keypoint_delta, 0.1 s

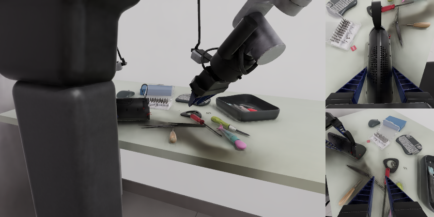R 99 228 730, -43 69 58, 81 1 58, 33. L -150 272 774, 61 79 6, 9 1 -100, 73. Camera 300, 0 32 95, 100 0 0

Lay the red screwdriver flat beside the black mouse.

R503498495514505508511505498 L500500500496500540504500460
